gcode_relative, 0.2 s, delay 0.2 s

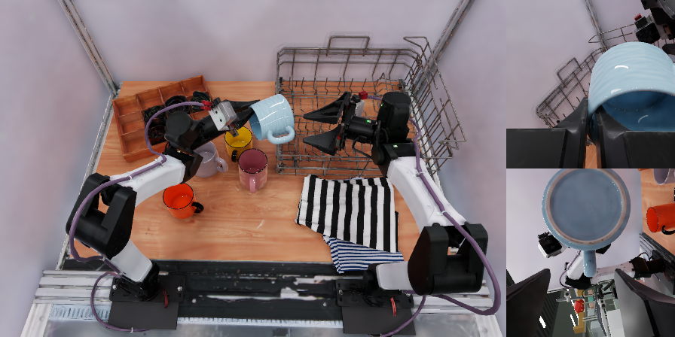R 319 -112 312, 37 92 -12, -19 -6 -98, 68. L 387 14 315, 41 -87 27, -77 -49 -40, 7. Camera -166 -1 948, 50 3 -86, 2 -100 -2

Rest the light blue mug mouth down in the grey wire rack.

T1 G91 G1 X1.1 Y3.3 Z-6.1 A1.0 B-3.1 C-4.2 S68.0
T2 G91 G1 X1.5 Y1.1 Z0.7 A-0.1 B-0.4 C0.4 S0.0
